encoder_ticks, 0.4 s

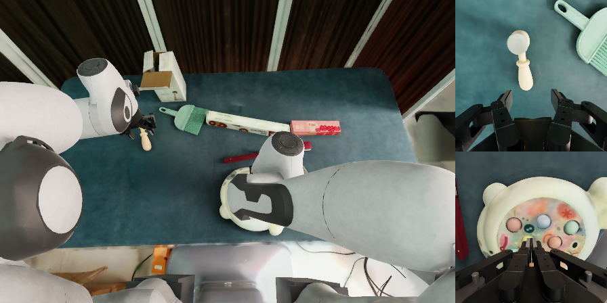R joints 13 0 16 -159 23 159 36, 337 -59 73, -4 14 -99, -95 -30 0, 1. L joints 11 13 -2 -131 0 145 -50, 525 336 109, 1 -1 -100, 25 -97 1, 57. Camera 112 6 875, 41 3 -91, 3 -100 -2
2191,2051,2235,241,2306,3861,2452,1,2177,2200,2023,553,2046,3703,1482,57

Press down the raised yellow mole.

2191,2052,2235,241,2308,3863,2452,0,2177,2223,2032,588,2047,3684,1454,57
